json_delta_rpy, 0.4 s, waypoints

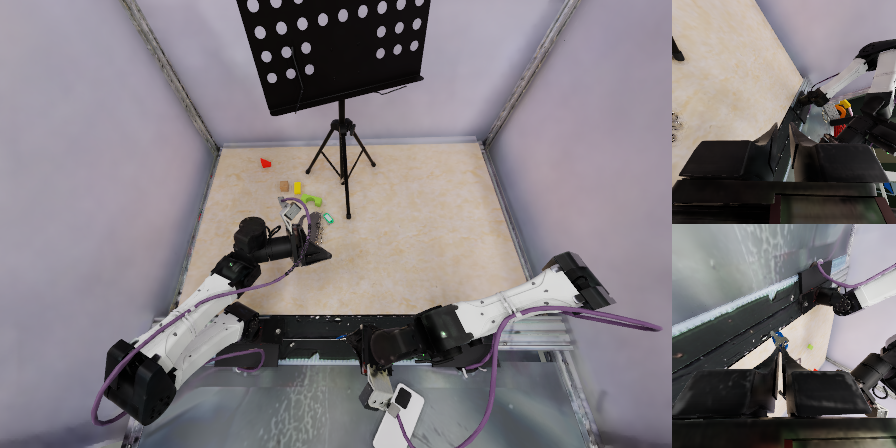R -41 8 136, -14 69 -71, 17 72 67, 4. L 170 73 198, 28 -93 -22, -58 -35 73, 17. Camera -111 19 860, 48 3 -87, 0 -100 -4

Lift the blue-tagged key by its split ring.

{"right": {"position": {"x": 11.2, "y": 25.6, "z": 78.2}, "rotation": {"roll": 21.6, "pitch": -9.9, "yaw": 18.4}, "grip": 0.00}, "left": {"position": {"x": -96.6, "y": 3.7, "z": 51.4}, "rotation": {"roll": -17.2, "pitch": 13.3, "yaw": -22.6}}}
